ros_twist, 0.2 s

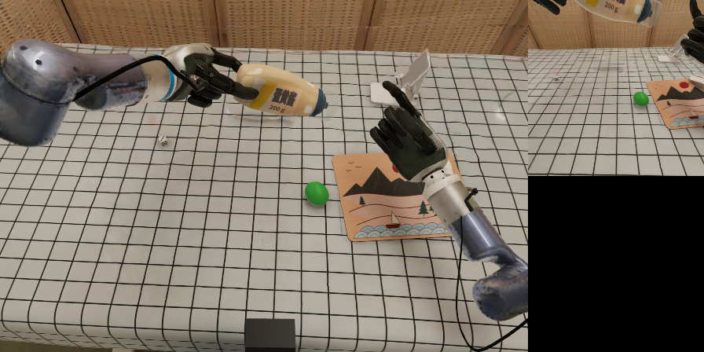R 446 -167 268, 16 39 91, 97 10 -21, 67, tips -18 88 127, -32 143 142, -36 80 97, -44 81 71, -62 81 66. L 446 42 283, 2 -95 -31, 94 12 -32, 36, tips 0 95 121, 19 125 146, 22 76 85, 36 79 71, 53 80 66. Camera 8 -1 699, 56 4 -83, 5 -100 -1

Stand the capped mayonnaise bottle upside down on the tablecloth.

right_twist: {linear: {x: 0.002, y: -0.004, z: 0.001}, angular: {x: -0.02, y: -0.01, z: -0.01}}
right_gripper: {position: 0.074}
right_thumb: {thumb_x: 0.000, thumb_y: 0.000, thumb_z: 0.000}
right_index: {index_x: 0.000, index_y: 0.000, index_z: 0.000}
right_middle: {middle_x: 0.000, middle_y: 0.000, middle_z: 0.000}
right_ring: {ring_x: 0.000, ring_y: 0.000, ring_z: 0.000}
right_little: {little_x: 0.000, little_y: 0.000, little_z: 0.000}
left_twist: {linear: {x: 0.000, y: -0.013, z: -0.063}, angular: {x: 0.75, y: -0.01, z: -0.04}}
left_gripper: {position: 0.000}
left_thumb: {thumb_x: 0.000, thumb_y: 0.000, thumb_z: 0.000}
left_index: {index_x: 0.000, index_y: 0.000, index_z: 0.000}
left_middle: {middle_x: 0.000, middle_y: 0.000, middle_z: 0.000}
left_ring: {ring_x: 0.000, ring_y: 0.000, ring_z: 0.000}
left_little: {little_x: 0.000, little_y: 0.000, little_z: 0.000}
